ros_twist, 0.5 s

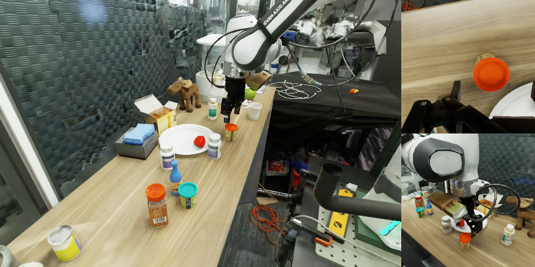R 513 -107 90, 0 0 -100, 4 100 0, 80. Camera 246 588 470, 43 -74 -52, -86 -50 0

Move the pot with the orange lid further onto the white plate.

twist: {linear: {x: -0.003, y: 0.000, z: -0.046}, angular: {x: 0.00, y: 0.00, z: 0.00}}
gripper: {position: 0.080}
